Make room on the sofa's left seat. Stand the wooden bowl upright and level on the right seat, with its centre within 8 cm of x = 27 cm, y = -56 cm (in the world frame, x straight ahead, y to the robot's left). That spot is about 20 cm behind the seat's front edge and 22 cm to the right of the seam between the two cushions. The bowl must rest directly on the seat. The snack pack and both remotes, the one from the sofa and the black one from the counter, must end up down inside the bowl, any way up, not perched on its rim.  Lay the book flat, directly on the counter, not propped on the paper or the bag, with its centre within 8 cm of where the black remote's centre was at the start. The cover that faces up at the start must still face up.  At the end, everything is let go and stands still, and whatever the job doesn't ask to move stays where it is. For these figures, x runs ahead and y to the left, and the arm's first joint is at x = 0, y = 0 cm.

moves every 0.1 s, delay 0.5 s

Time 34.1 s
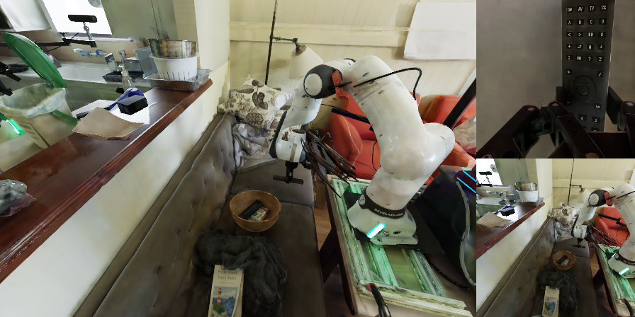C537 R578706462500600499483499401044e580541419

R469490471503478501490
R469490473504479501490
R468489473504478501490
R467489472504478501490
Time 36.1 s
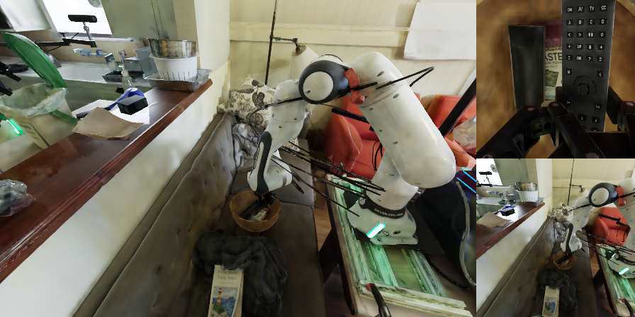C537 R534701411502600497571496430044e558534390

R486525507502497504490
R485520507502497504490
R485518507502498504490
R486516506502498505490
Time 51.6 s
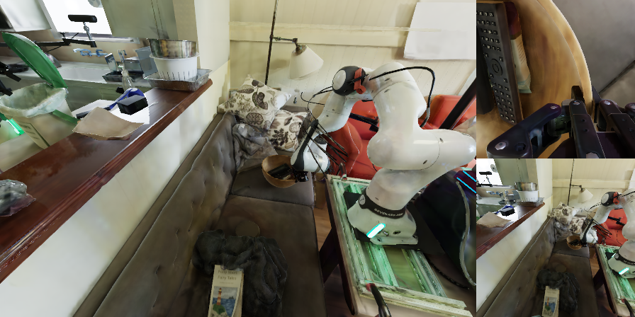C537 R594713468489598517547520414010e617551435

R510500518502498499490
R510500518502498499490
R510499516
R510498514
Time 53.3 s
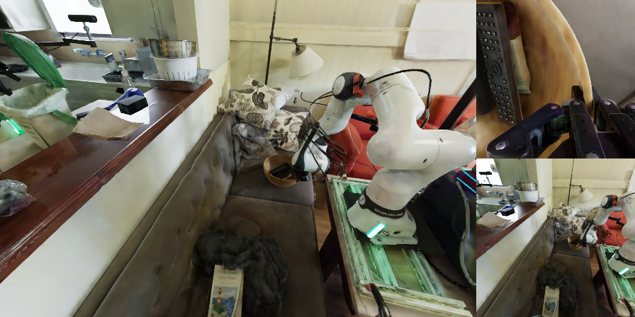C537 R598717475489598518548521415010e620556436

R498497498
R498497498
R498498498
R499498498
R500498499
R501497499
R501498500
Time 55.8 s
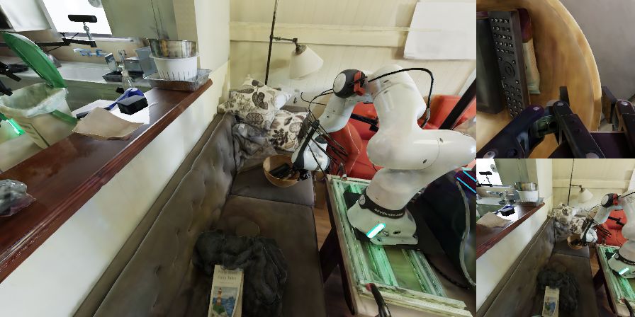C537 R598714477489597520549523416040e619553436

R500503504
R500502505
R500501504
R500501503
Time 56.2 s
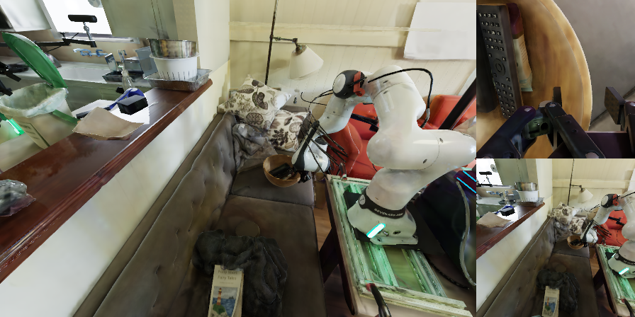C537 R598715474489598519549521415048e619554436

R501477500
R501452498
R491433492498500499500
R481420482497501499500
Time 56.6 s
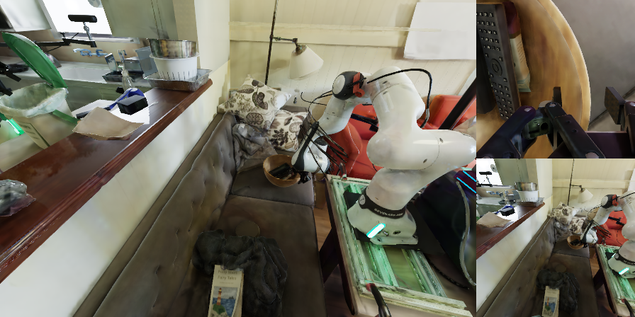C537 R598716474489598519549521415048e619555436

R482436478495501499500
R476449471494501498500
R473463467493501497500
R469469466493501497500
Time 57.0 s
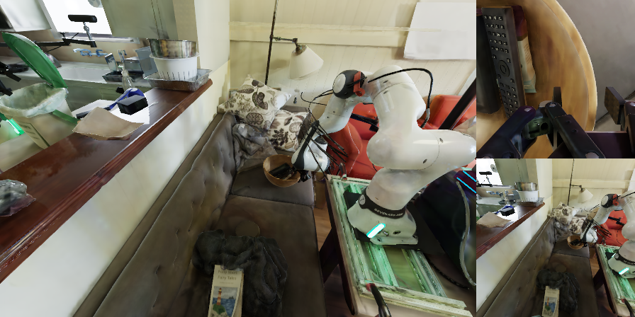C537 R597713476489597520549523416048e619552435

R476475472494501497500
R476475473494501497500
R477473474494502496500
R474471473494502496500
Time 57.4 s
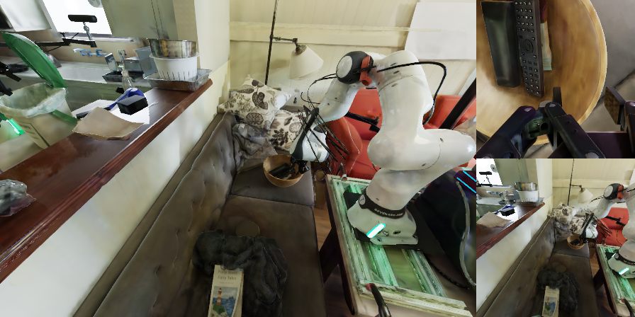C537 R590697474490598519549522416048e613536429

R479473477495502497500
R476472475495502497500
R476472474495502497500
R474471473494502496500
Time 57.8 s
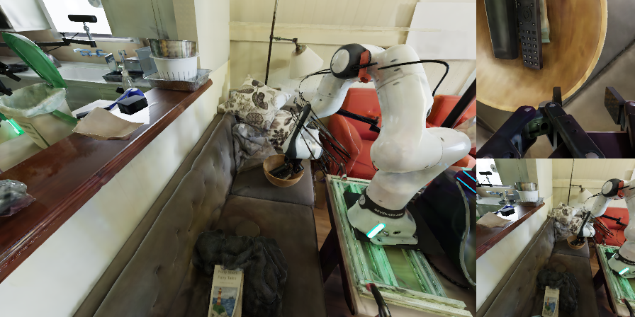C537 R579692468491599515550517415048e602530424

R479474477495502497500
R477473476495502497500
R476473475495502497500
R474473475494503497500
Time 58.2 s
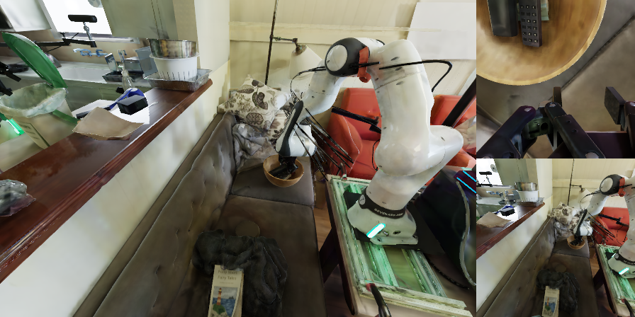C537 R570687463493599511550513415048e592525416

R478475478495503498500
R480477481496502498500
R484480484496502498500
R487482486496502498500
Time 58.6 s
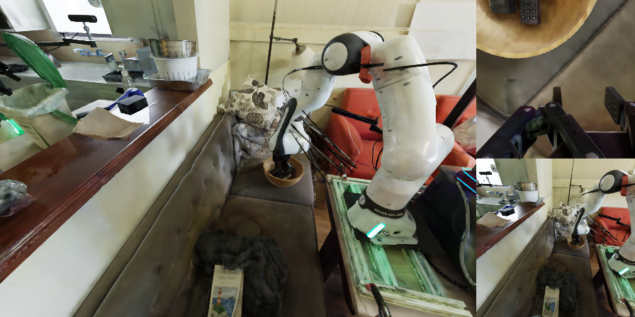C537 R560682458496600508551509415048e584520407

R489484487496502498500
R491485489496502498500
R494486490497502498500
R496487491497502499500
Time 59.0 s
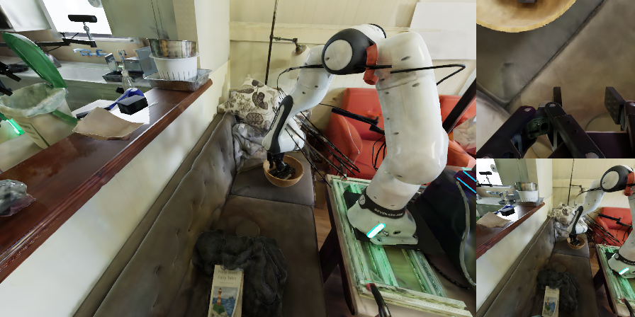C537 R551677453498600505551505414048e579516399

R497488491497501499500
R498488491497501498500
R497488492497501498500
R498489493497501498500
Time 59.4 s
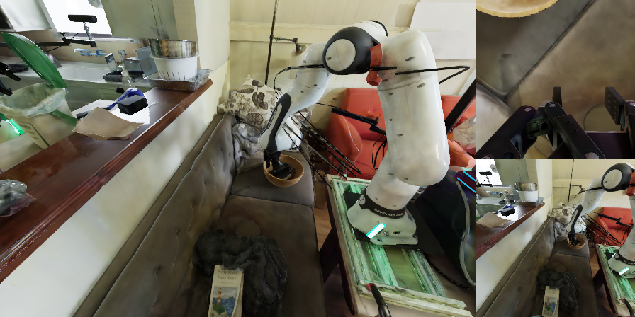C537 R546674450499600503550503414048e577515394

R500490493
R503491495
R505492495
R505492495
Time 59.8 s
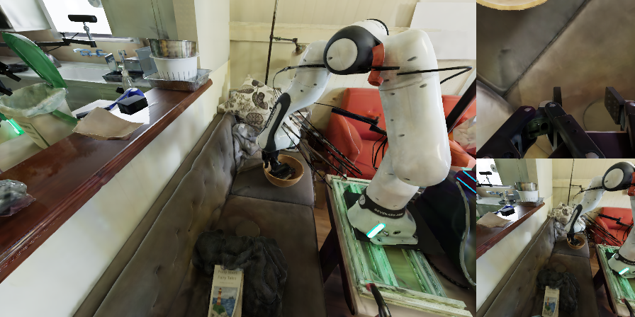C537 R544673449499600502550502414048e577514393

R505492495
R504492496
R503494496
R503496496
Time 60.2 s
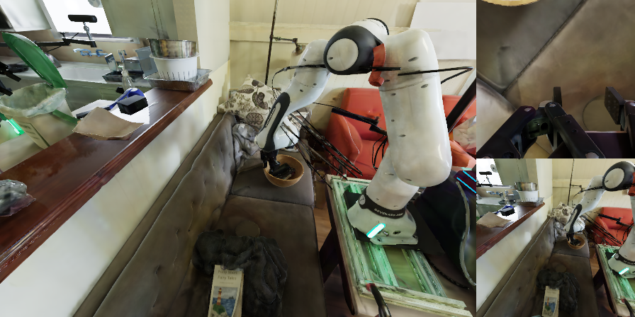C537 R542672448500600501551501414048e576514392

R503499496
R503500497
R502501499
hold
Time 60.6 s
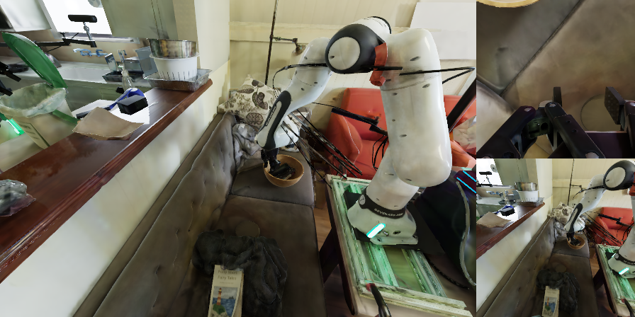C537 R543671448501600500550499413048e577513391

hold
hold
hold
hold
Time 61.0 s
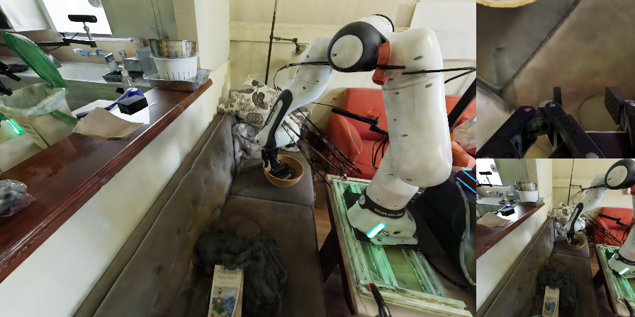C537 R544670447501600499550499413048e578512391

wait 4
R498500500e499501500
R494501497501496500500e498501498
R489502490501491499500e495501496
R482503482500486498500e492502492
R476505473500480497500e489503488
R472507465500475495500e486504485
R470509458499470494500e483505482
R469511451499466492500e481506479
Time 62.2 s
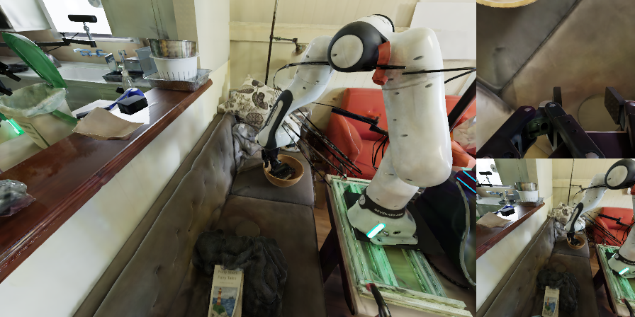C537 R543670446501600499551499414048e577512390

R470512445499462490500e480507476
R471514441500457489500e479508474
R471514439501454488500e478510471
R473515436502452487500e478511468
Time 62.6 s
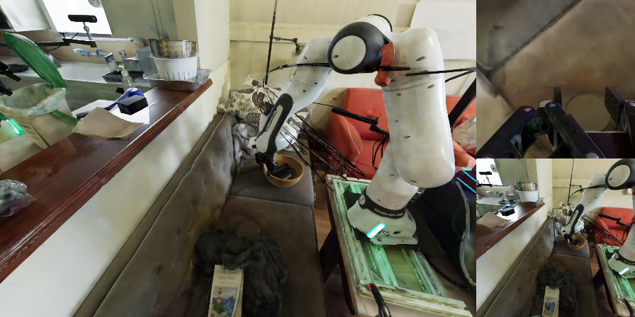C537 R536670439504600501568498427048e575512386

R475515435503450486500e478511464
R476514435504447486500e479512461
R477514435506445485500e480513458
R479513436508443485500e482513456
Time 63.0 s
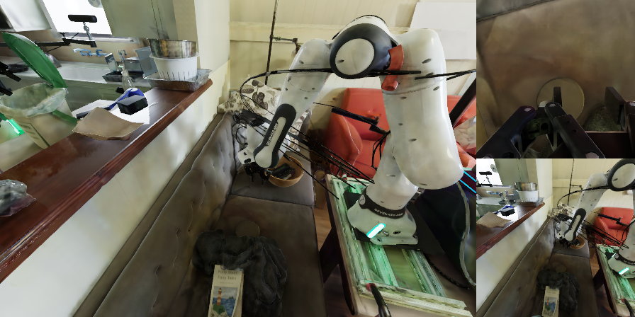C537 R526672422511599506591492460048e570513378

R481512437510442485500e485514454
R481511438511441486500e488514452
R481510439513441487500e491514451
R481509439514441488500e494514450
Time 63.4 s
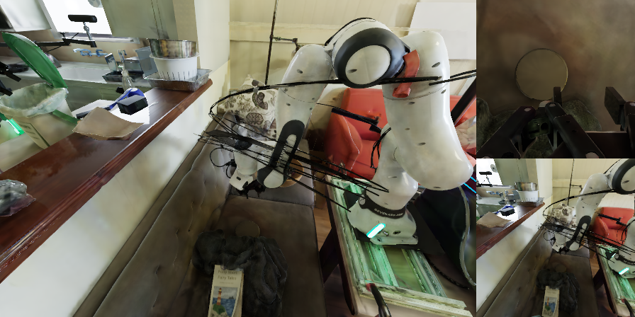C537 R518674400517597518598481511048e565514367

R481508439516441489500e497514449
R480507439517442490500e501515449
R480505437518443492500e504515449
R480504436518445493500e507514451
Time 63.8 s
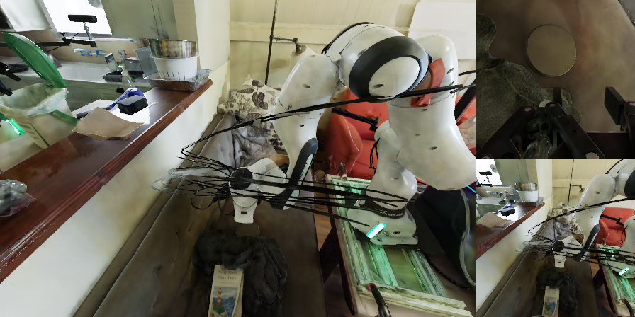C537 R512676378511592536571467562048e563516353

R481503435518446495500e510514452
R483503434518448497500e512514454
R485503433517450499500e513514457
R487503433516453500500e514514460
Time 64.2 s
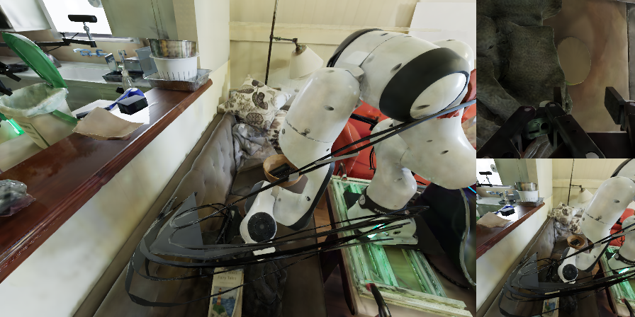C537 R508677356491586551521452585048e564517338

R490503435516457501500e515513463
R492502438515460501500e515513466
R495502441514464502500e515512469
R496503447512468503500e513512473
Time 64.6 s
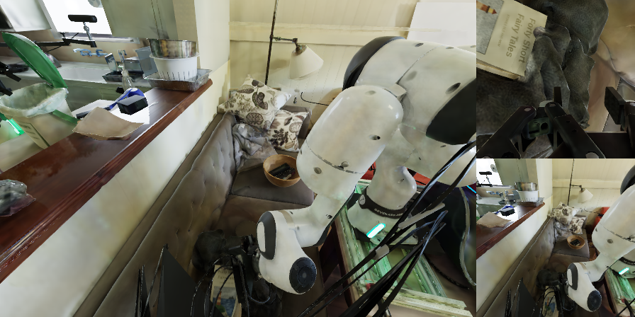C537 R504676334464578551472439575048e568519324

R497503454511472503500e512511477
R498504462509477503500e509511480
R497505472508483502500e506510484
R496505482507488502500e503509488
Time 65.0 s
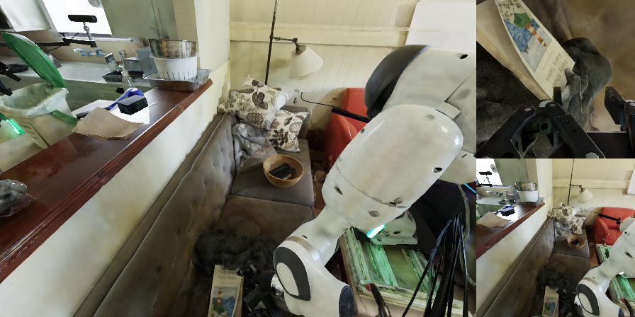C537 R504675312442572538445431547048e574521314

R494505491505493501500e500509491
R493506497504496501500
R493506500504498501500
R494506500504499501500
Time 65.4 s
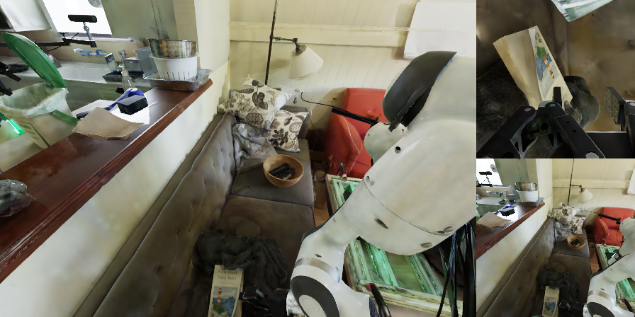C537 R505674297431568525437427525048e578521308

R495506499503499500500
R495506499503499500500
R496506499
R497505500
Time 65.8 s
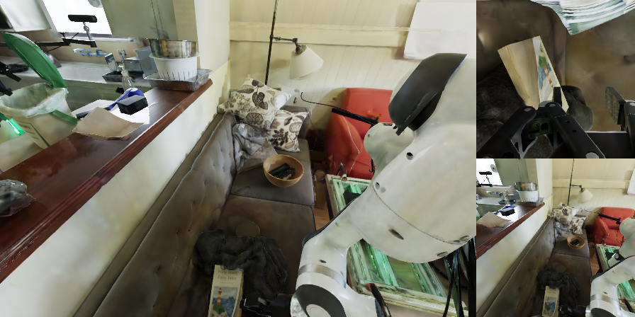C537 R505674294429567522436426520048e580522307

R499503500
hold
hold
R500498501
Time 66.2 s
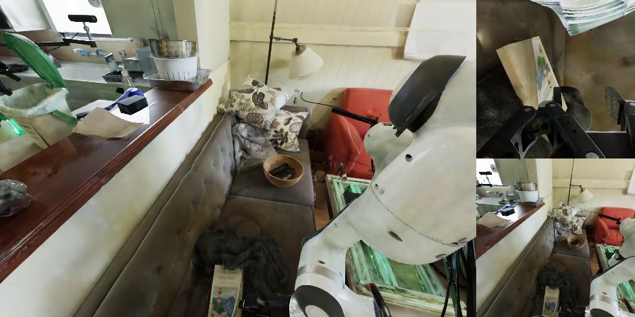C537 R504675294429567522436426518048e579523306

R500498501
R500498501
hold
hold
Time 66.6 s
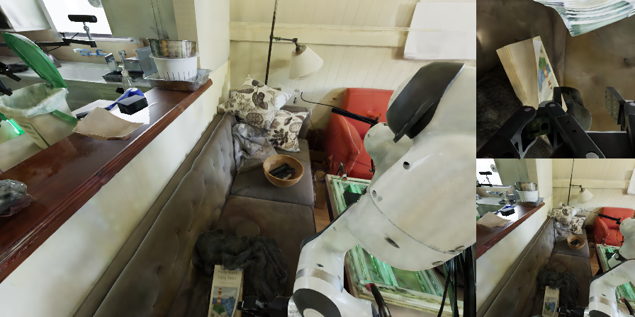C537 R504676294429566523436425516048e579524305

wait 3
R502513500500500500520
R503528499500500500520
R503543499500500500517
R502541497499500501509
R502548495
R501551493
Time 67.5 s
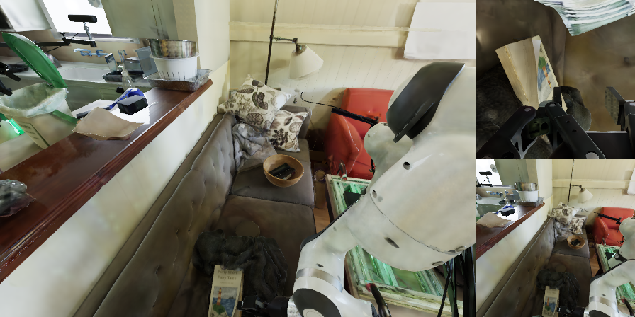C537 R504676294429566523436425517049e579525305

R501550492
R500551492
R499552493
R498553494
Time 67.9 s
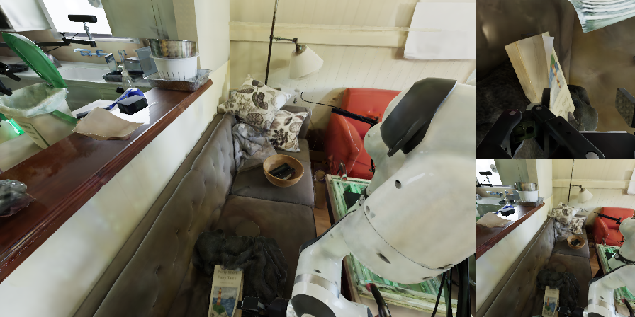C537 R505683295430566525435425516068e577530302

R497554494
R495550496
R493546497497500500500
R488540499497500500500
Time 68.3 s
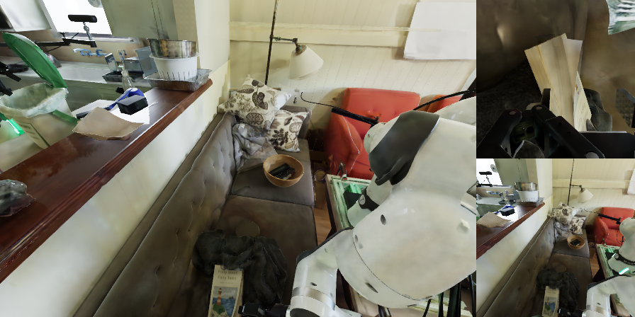C537 R506695295429566525436425515068e574540298

R484534501497500500500
R488526500496500500500
R488523501496500499500
R490522501496500499500
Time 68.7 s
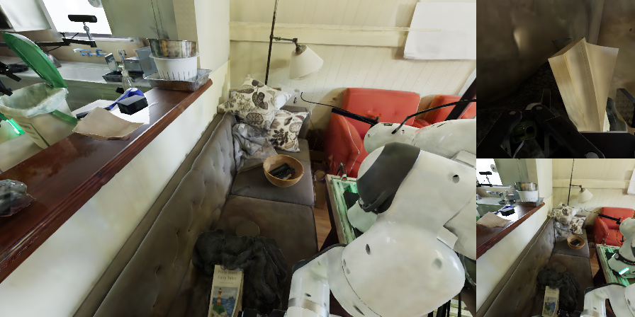C537 R505707295429565525436424514068e572551295

R491522501497500499500
R495520500497500498500
R496519500497500498500
R496518500497500498500
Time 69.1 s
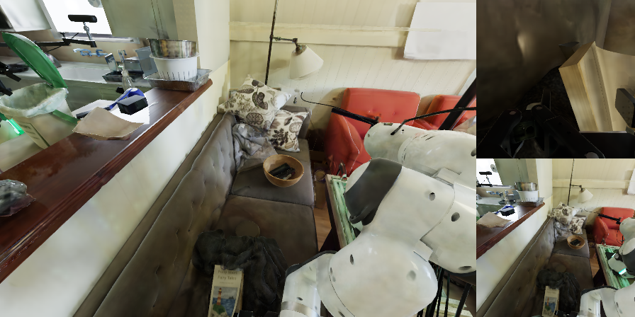C537 R501713295428565525437424514068e570559295

R496518501497500498500
R495519501497499497500
R495520502497499497500
R497518501497499497500
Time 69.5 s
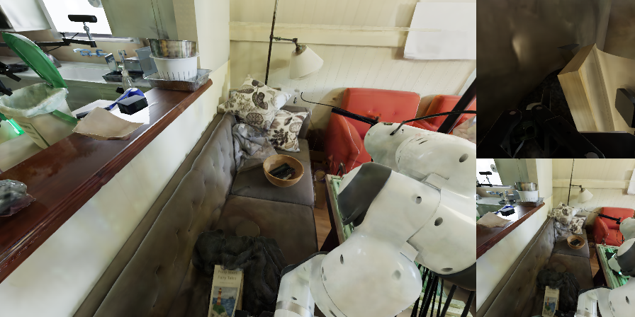C537 R498716296428564526438423515068e568562296

R500516501497499497500
R502515500498499497500
R503513499498499497500
R503513499497499497500
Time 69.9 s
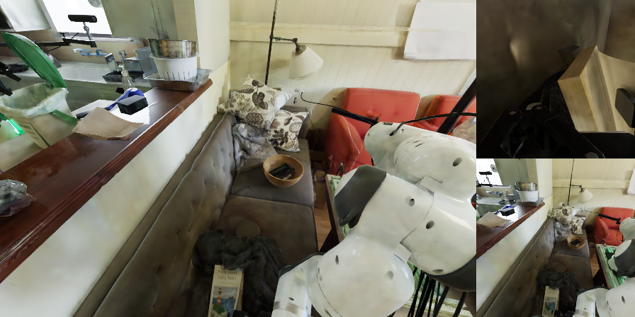C537 R496718296427564525438423515068e567564297

R503512499497499497500
R502510500498500497500
R502508500
R501505499
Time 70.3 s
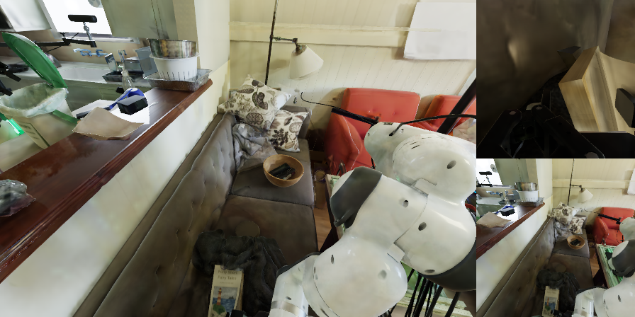C537 R494719297427564525438423515068e566566297

R501502498
R501500498
hold
hold
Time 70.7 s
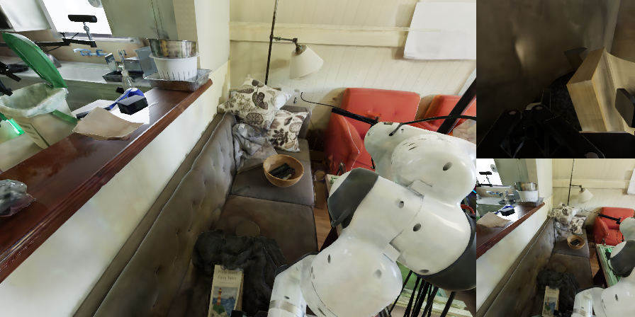C537 R495721297428565524436425515068e566567298

hold
hold
hold
hold
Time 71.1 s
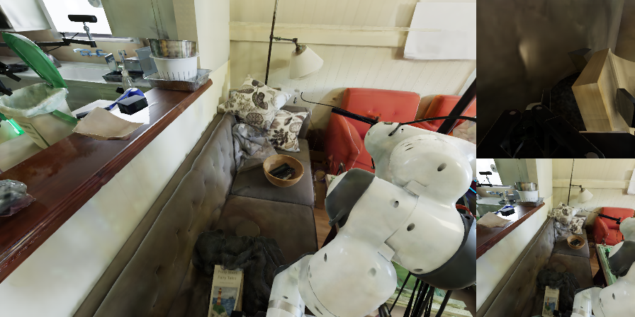C537 R495722297429566524436425516068e565568298

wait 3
R500497500505496505460
R499496499510492510460
R499492498515487514460
R501490496519485517460
R501483495521483518460
R499476495522483518462
R499470497521484517468
